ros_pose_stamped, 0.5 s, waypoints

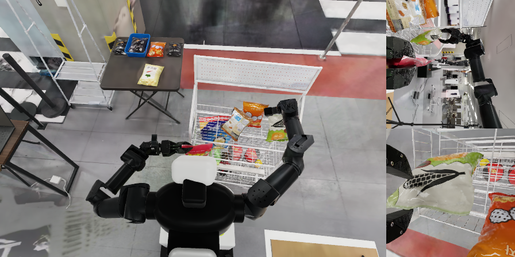R 614 -597 207, 26 -36 -90, 97 4 26, 54. L 368 27 285, 6 -100 0, -100 -6 -3, 9. Camera -185 2 1409, 52 1 -86, 0 -100 -1
right_pose: {position: {x: 0.6135, y: -0.5970, z: 0.2069}, orientation: {x: 0.692, y: 0.685, z: -0.037, w: 0.224}}
right_gripper: {position: 0.0535}
left_pose: {position: {x: 0.3681, y: 0.0274, z: 0.2852}, orientation: {x: 0.506, y: -0.493, z: 0.523, w: 0.477}}
left_gripper: {position: 0.0086}

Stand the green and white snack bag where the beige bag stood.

right_pose: {position: {x: 0.5896, y: -0.5841, z: 0.2138}, orientation: {x: 0.708, y: 0.685, z: -0.074, w: 0.153}}
right_gripper: {position: 0.0361}
left_pose: {position: {x: 0.3681, y: 0.0274, z: 0.2852}, orientation: {x: 0.506, y: -0.494, z: 0.522, w: 0.477}}
left_gripper: {position: 0.0036}
